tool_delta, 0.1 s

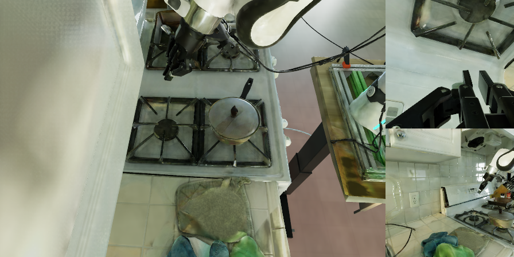R -71 509 499, -47 87 -12, 28 2 -96, 16. Camera 715, 0 85 53, 100 1 0

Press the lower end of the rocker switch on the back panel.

R458487519506495510493
